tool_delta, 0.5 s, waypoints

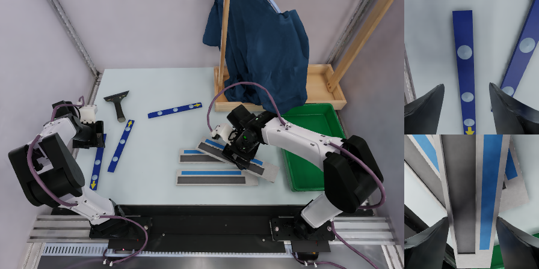R 134 775 354, -23 97 9, 46 2 89, 63. L -437 799 433, -4 91 42, 100 2 4, 58. Camera 858, -2 86 51, 100 2 0

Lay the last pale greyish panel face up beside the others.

R592577537510503454459 L501496500501501498501
